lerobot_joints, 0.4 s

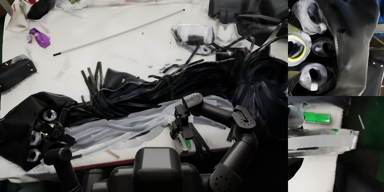R joints -82 -47 104 -97 9 -53 78, 281 -192 48, -35 -5 -94, -21 98 2, 55. L joints 14 21 38 -125 66 50 64, 349 610 106, 42 71 -57, 86 -50 0, 76. Camera 43 50 1207, 42 -3 -91, -4 -100 1
{"right_j1.pos": -82.0, "right_j2.pos": -47.4, "right_j3.pos": 104.0, "right_j4.pos": -97.2, "right_j5.pos": 8.6, "right_j6.pos": -53.0, "right_j7.pos": 77.9, "right_grip.pos": 58, "left_j1.pos": 13.6, "left_j2.pos": 20.6, "left_j3.pos": 38.0, "left_j4.pos": -124.6, "left_j5.pos": 66.0, "left_j6.pos": 49.9, "left_j7.pos": 64.3, "left_grip.pos": 80}

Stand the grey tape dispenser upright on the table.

{"right_j1.pos": -83.2, "right_j2.pos": -49.8, "right_j3.pos": 103.0, "right_j4.pos": -104.1, "right_j5.pos": 4.3, "right_j6.pos": -42.3, "right_j7.pos": 78.4, "right_grip.pos": 14, "left_j1.pos": 16.8, "left_j2.pos": 21.2, "left_j3.pos": 39.3, "left_j4.pos": -133.5, "left_j5.pos": 72.6, "left_j6.pos": 55.5, "left_j7.pos": 64.4, "left_grip.pos": 81}
